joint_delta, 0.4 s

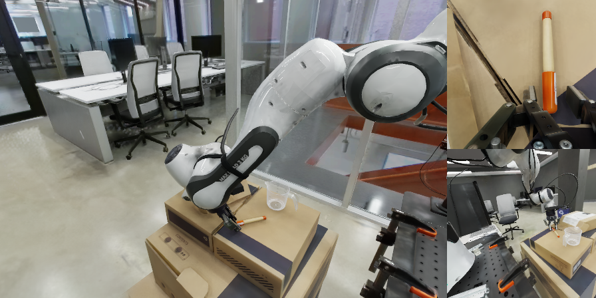R joints 16 69 -1 -70 -19 113 -28, 607 93 17, -30 -41 -86, -82 57 2, 39. Camera 267 552 595, 57 -68 -46, -78 -63 -2

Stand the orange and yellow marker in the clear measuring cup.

R499489502481492512510501
